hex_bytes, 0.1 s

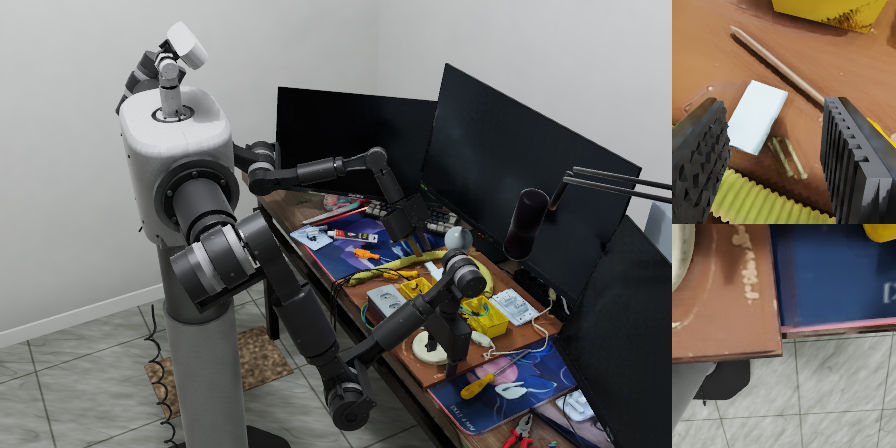R 242 1210 1217, -2 100 -1, 39 0 -92, 80. L 243 1223 1661, 47 81 -37, -67 5 -74, 32. Camera 1307, 0 56 83, 100 0 0

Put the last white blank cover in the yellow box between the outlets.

8008008008008008000007EA7EA85C8008008009AF
